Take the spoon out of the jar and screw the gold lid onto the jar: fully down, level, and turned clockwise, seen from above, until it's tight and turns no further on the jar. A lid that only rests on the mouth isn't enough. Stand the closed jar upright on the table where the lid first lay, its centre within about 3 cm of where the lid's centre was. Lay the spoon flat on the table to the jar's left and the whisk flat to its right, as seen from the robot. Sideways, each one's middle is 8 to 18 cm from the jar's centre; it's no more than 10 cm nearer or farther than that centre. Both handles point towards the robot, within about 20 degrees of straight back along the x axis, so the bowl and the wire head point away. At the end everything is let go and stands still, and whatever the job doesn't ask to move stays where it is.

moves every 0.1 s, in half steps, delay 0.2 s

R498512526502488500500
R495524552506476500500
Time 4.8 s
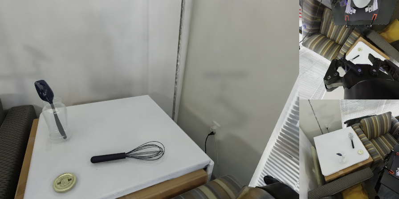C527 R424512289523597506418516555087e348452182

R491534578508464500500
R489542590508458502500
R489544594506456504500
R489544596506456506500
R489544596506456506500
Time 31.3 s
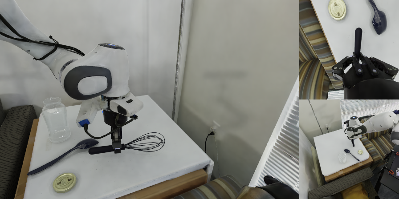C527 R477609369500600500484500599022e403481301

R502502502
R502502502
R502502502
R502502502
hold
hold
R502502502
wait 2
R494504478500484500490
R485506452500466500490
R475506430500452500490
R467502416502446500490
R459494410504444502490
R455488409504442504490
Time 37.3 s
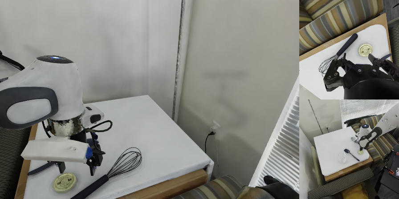C527 R450613344500600500400500497087e404459287

R456488485500444500500
R456490485500442500500
R466504484498454498500
R474516484498466498500
R484524486498478498500
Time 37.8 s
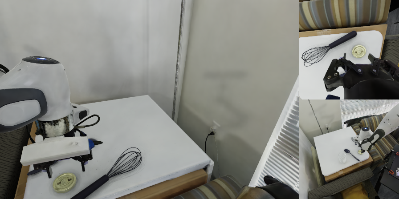C527 R443613344499600501406500467087e404458286

R490528488498484498500
R496530490498490500500
R500528490498494500500
R502526492
R504524496
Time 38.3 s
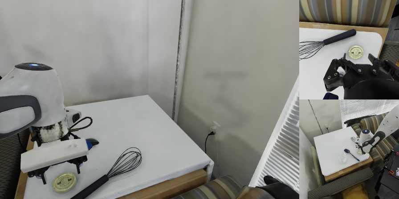C527 R440617343499600500410500456087e405460287

R504524500
R504524502
R506518502
R506512502
R506508502
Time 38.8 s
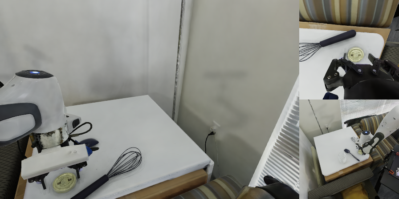C527 R440621342499600500410499456087e406462289

R506504502
R504504502
R504504500
R502504500
hold
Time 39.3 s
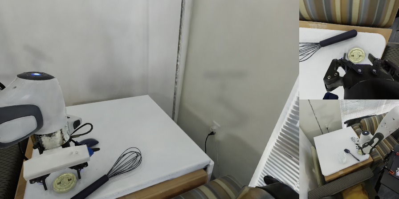C527 R440622342500600500411500455087e407463289

hold
hold
hold
hold
hold
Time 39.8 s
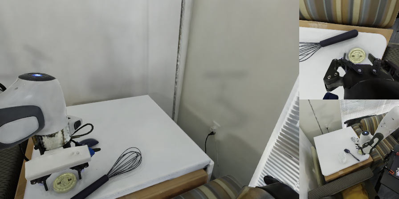C527 R441622342500600500411500454087e407463289

hold
R500498498500500500460
R500498498500500500460
R500498498500500500460
R500498498500500500460
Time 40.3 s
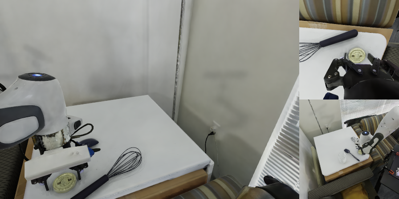C527 R440622342500600500411500455073e407463289

R498498498500500500460
R498498498500500500460
R498498498500500500460
hold
hold
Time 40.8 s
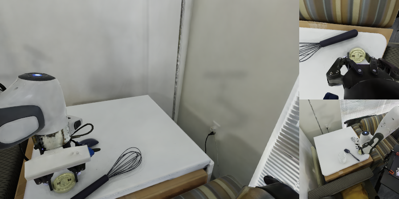C527 R441622343500600500411500455065e407462289

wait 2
R494456506500496500490
R488412512500492500490
R468382532500480500490
R447364545498470500490
R429366559498462500490
R419376565498456500490
R421386569498454500490
R429392575498452500490
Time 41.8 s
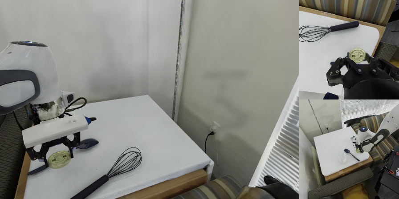C527 R433602353500600501420501440065e401453282

R441392581498452500490
R449392585498452500490
R455392589496450500490
R455394591496450500490
R455414589496450500490
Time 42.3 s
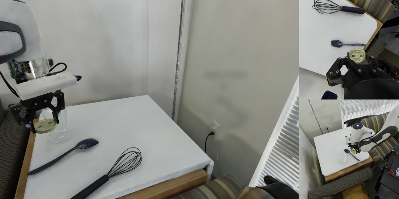C527 R422584367500600501437501422065e395447277

R455432587498452502490
R467462560498464502490
R467484560496464502490
R465500566496460500490
R459512572496456500490
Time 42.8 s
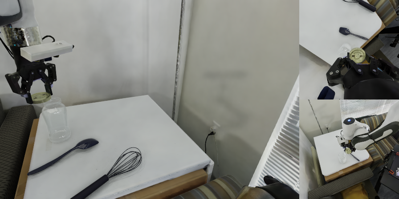C527 R413568382500600501461501408065e393447278

R457518571498458502490
R461520566496462502490
R473518548496472502490
R480516542496476502490
R482516536498478502490
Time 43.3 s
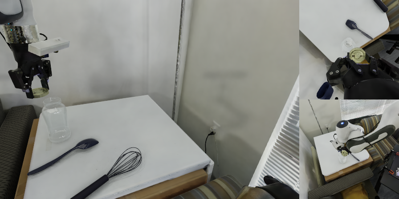C527 R407569391500600501481501402065e393452283

R482514532498480500490
R482514530498482500490
R482514528498482500490
R482514526498482502490
R482514526498482502490
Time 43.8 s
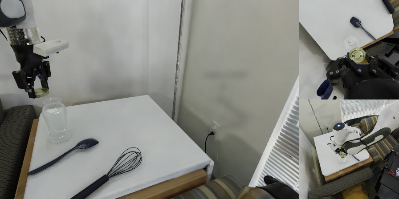C527 R405571395501600501490501401065e393455287

R484512524496484502490
R486510520496488500490
R488508516498490500490
R490506512498492500490
R492504510498494502490
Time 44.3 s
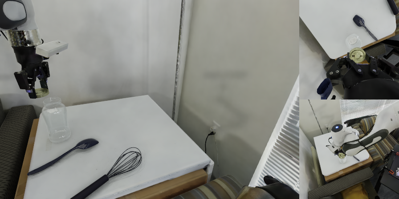C527 R403573397500600501495501400065e393457288

R492504510498494502490
R492504510498494502490
R492504510
R492504508
R496502504
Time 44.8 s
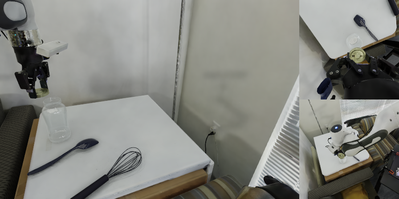C527 R403573398501600500497500400065e393458289

hold
hold
hold
hold
hold
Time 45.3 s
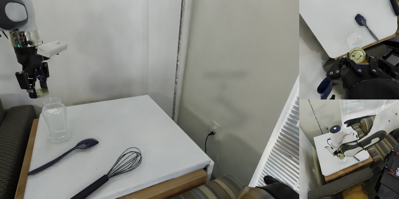C527 R402574399500600500498500400065e393459290

hold
hold
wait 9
R524504496
R548508495
R548510497
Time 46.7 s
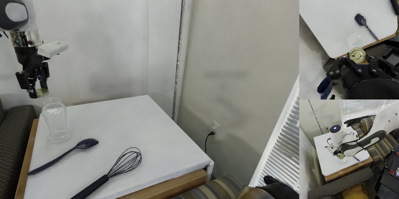C527 R402574399500600500498500400065e393459290

R548518497
R542526498
R536532502
R524538504
R514540508
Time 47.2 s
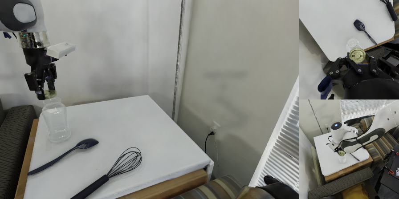C527 R411575397501600499498499400065e395459290

R506540512
R502534516
R502532516
R502534512
R502540512
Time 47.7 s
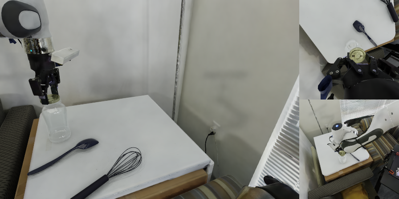C527 R413578396500600498498498400065e396461291

R502542510
R502540508
R502538504
R502532508
R502526508
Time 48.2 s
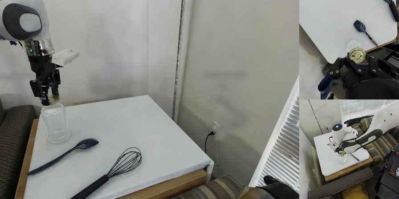C527 R413580397500600499498499400065e396461291

R502526508
R502526508
R502526508
R502526508
R502526508502542500490
R502526508502584500490
R502526506502620500490
R502526506500636498490
R500526504500642498490
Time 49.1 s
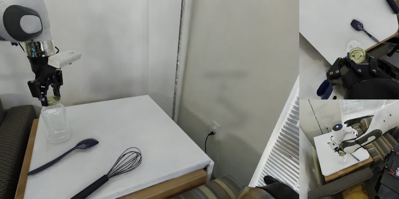C527 R413580397500600499476499403065e396462292

R498526502500646498490
R498524502500648498490
R498524502500648498490
R498524502500648498490
R498524502500648498490
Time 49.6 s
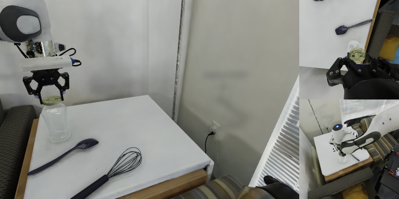C527 R413580398499600500409499458065e391462293

R500524502500648498490
R500518502500648498490
R500516502500648498490
R502516502500648498490
R502516502500648498490
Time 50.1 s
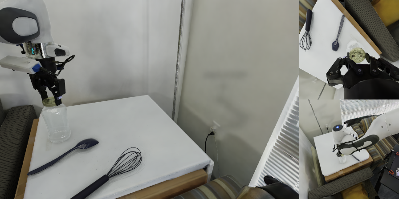C527 R412582398499600500412499547065e385463294

R502516500498648498490
R502516500498648498490
R502516500498648498490
R502516498496648498490
R500516498496648500490
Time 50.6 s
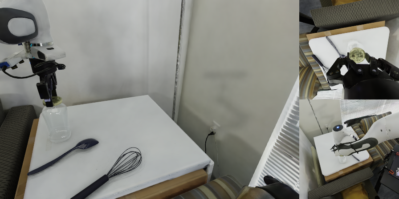C527 R413581398499600501494499600065e379464295

R500516498496648500490
R498516500496648500490
R498516500496648500490
R498516502496648500490
R500506502496606500490
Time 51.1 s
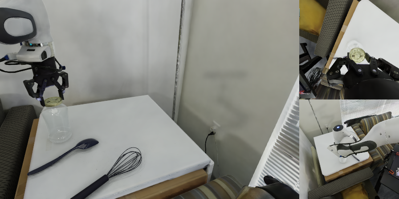C527 R413581398500600501576499565065e374465296

R502496504496562498490
R502470502496530498490
R502444504496516500490
R502446504498510500490
R502456502498508500490
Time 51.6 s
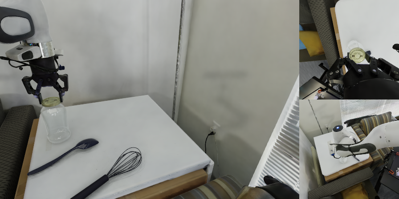C527 R412580398500600500596500528065e371466296

R502470498498506500490
R500480494498506500490
R500484494496506500490
R500484494496506500490
R502484496
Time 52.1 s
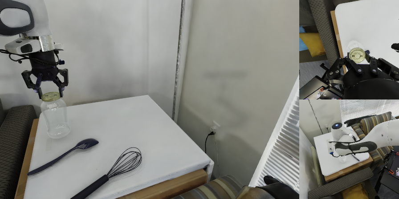C527 R413576399500600501597500526065e371465296

R502486498
R502492500
hold
hold
R502504502
